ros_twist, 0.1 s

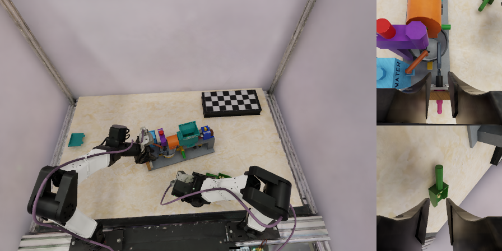R 200 -164 53, 66 -24 -72, 66 -28 70, 32. L 324 87 104, 20 -85 -49, -97 -23 1, 32. Camera -131 -43 983, 56 -3 -83, -6 -100 0

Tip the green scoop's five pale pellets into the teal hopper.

right_twist: {linear: {x: -0.002, y: -0.003, z: -0.001}, angular: {x: 0.00, y: 0.00, z: 0.00}}
right_gripper: {position: 0.032}
left_twist: {linear: {x: 0.000, y: 0.000, z: 0.000}, angular: {x: 0.00, y: 0.00, z: 0.00}}
left_gripper: {position: 0.033}
